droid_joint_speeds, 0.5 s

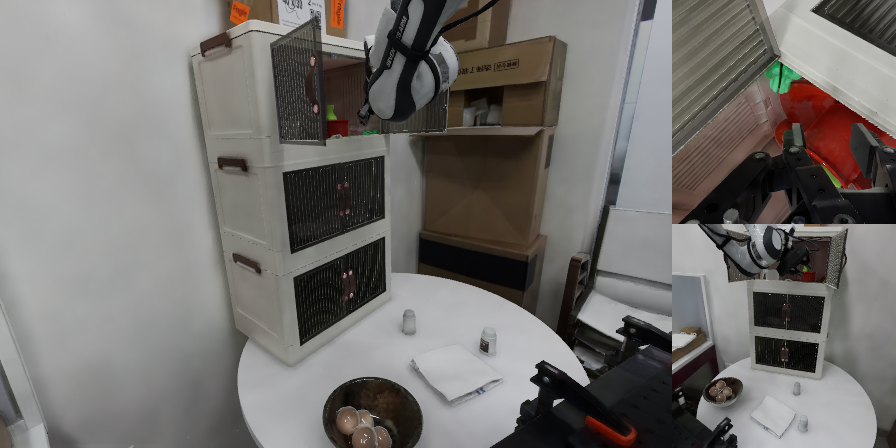R joints 45 33 -53 -110 -3 188 -17, 805 -36 633, 83 -28 -49, -15 73 -67, 38. Camera 22 472 612, 86 -43 -29, -46 -88 -5

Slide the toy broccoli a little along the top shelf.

[-0.11, 0.58, -0.22, 0.53, 0.11, -0.35, 0.20, 0.56]
